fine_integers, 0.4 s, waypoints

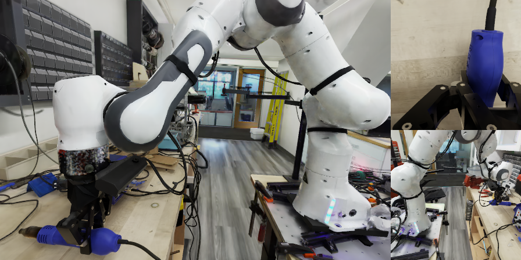R 598 216 45, -3 1 -100, 10 100 1, 38. Camera 374 566 377, 4 -98 -20, -100 -5 5
59780,21608,4470,-1492,-31071,-164,3833

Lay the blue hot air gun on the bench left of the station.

60264,21964,2784,-1588,-30969,-30,0
